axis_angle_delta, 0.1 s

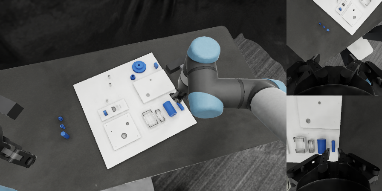R 424 -246 82, 1 0 -100, 25 -97 0, 26. L 323 247 299, -2 0 -100, -66 -75 1, 85. Camera 161 -8 774, 41 -13 -90, -28 -96 0

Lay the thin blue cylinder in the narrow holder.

right position: -0.1 0.1 -0.3; rotation: -0.50 0.83 -0.25 0.1; gripper: 2.6
left position: 0.0 0.0 0.0; gripper: 8.5
